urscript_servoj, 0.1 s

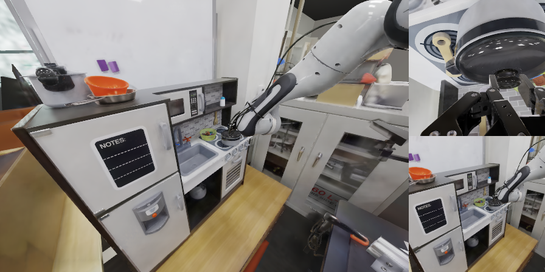R joints -20 37 6 -112 11 192 -13, 740 -217 93, 66 -17 -73, 28 96 3, 31. Camera 301 383 459, 67 -57 -48, -66 -75 -4
servoj([-0.3525, 0.6509, 0.1034, -1.9605, 0.1926, 3.3588, -0.2229])
rq_move(166)

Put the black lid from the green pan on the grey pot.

servoj([-0.3549, 0.6709, 0.1058, -1.9526, 0.1901, 3.3674, -0.2240])
rq_move(255)
